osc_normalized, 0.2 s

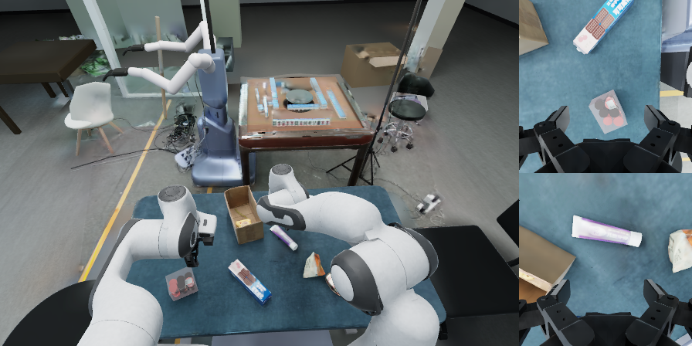R 532 -35 197, -1 -1 -100, -62 -79 1, 85. L 332 256 323, 2 -1 -100, -100 -1 -2, 85. Camera -87 25 1148, 70 2 -72, 2 -100 -1

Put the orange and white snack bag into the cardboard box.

[-0.083, -0.128, -0.039, 0.009, 0.007, 0.140, -1.00, 0.000, 0.000, 0.000, 0.000, 0.000, 0.000, -1.00]
